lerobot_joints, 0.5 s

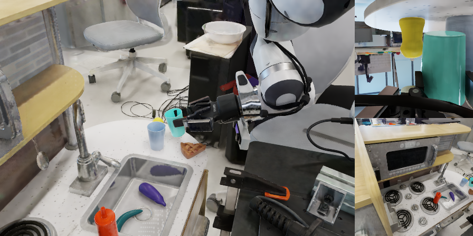R joints -26 81 -33 -87 132 89 -148, 553 -409 71, 92 28 -27, -29 96 2, 45. Camera 317 273 533, 28 -80 -54, -94 -33 0
{"j1.pos": -26.2, "j2.pos": 81.3, "j3.pos": -33.5, "j4.pos": -87.2, "j5.pos": 131.9, "j6.pos": 88.5, "j7.pos": -147.6, "grip.pos": 51}

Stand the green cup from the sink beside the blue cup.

{"j1.pos": -27.7, "j2.pos": 85.4, "j3.pos": -33.2, "j4.pos": -81.6, "j5.pos": 132.9, "j6.pos": 89.7, "j7.pos": -148.1, "grip.pos": 5}
